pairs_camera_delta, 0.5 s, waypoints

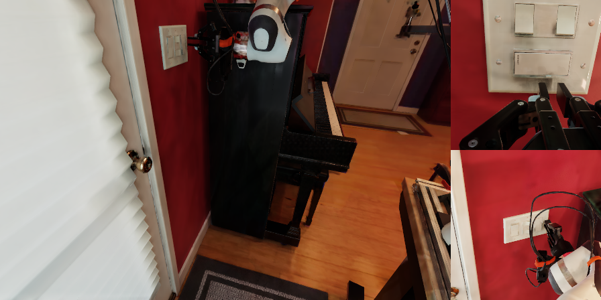R -121 -392 795, -95 -21 25, 4 -84 -54, 17. Camera 473, 3 -86 -52

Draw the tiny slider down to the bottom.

position x=-5 y=+1 z=-1 rotation rx=-1.3 ry=-0.3 rz=-0.1 grip=+1
